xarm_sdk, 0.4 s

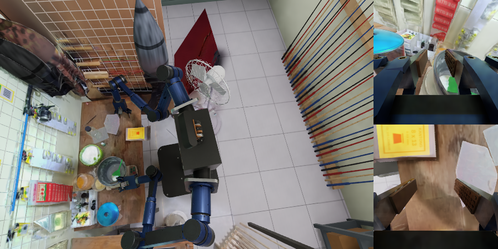R 417 -419 77, 6 30 -95, 98 -18 0, 67. L 503 101 186, 94 -3 -34, 6 -96 27, 33. Camera 47 254 1516, -7 -34 -94, -98 19 0
right.set_servo_cartesian([417.2, -418.6, 77.1, 180.0, -17.9, 79.8])
right.set_gripper_position(756)
left.set_servo_cartesian([503.3, 100.9, 186.2, 142.1, -64.3, 38.7])
left.set_gripper_position(368)

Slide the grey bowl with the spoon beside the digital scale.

right.set_servo_cartesian([414.8, -419.1, 75.1, 180.2, -17.9, 79.8])
right.set_gripper_position(766)
left.set_servo_cartesian([508.6, 96.3, 157.2, 142.5, -64.3, 38.4])
left.set_gripper_position(361)
